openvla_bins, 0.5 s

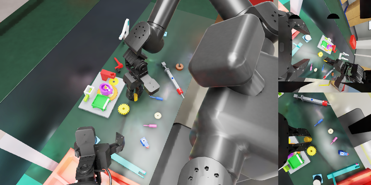R -21 19 929, -1 53 85, -80 50 -32, 25. L -138 159 718, -8 -22 97, 99 -10 6, 108. Camera 886, 0 -52 -85

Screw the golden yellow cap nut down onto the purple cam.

90 108 124 128 101 80 0 128 128 128 128 128 128 254
